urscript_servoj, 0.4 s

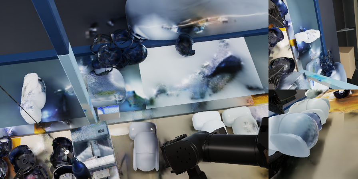R joints -73 -32 119 -87 58 -19 95, 437 -336 43, 35 -75 -57, 2 61 -79, 89. L joints 19 9 28 -154 -14 73 -54, 381 335 233, 79 -21 -57, -26 -96 -1, 92. Camera 195 -4 1014, 43 -6 -90, -14 -99 0
servoj([-1.2718, -0.5660, 2.0687, -1.5189, 1.0058, -0.3240, 1.6552]) # right
rq_move(9) # right
servoj([0.3370, 0.1601, 0.4912, -2.6882, -0.2479, 1.2743, -0.9477]) # left
rq_move(0) # left

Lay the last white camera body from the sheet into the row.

servoj([-1.2749, -0.5670, 2.0764, -1.5229, 1.0019, -0.3211, 1.6498]) # right
rq_move(0) # right
